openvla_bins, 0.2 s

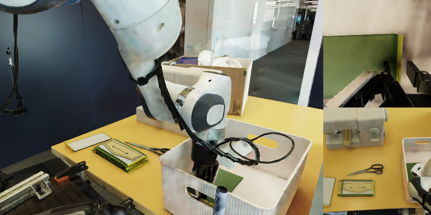R 106 250 675, -7 96 26, -65 15 -74, 31. Camera 493, 0 -94 -33

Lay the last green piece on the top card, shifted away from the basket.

128 128 128 127 128 128 1
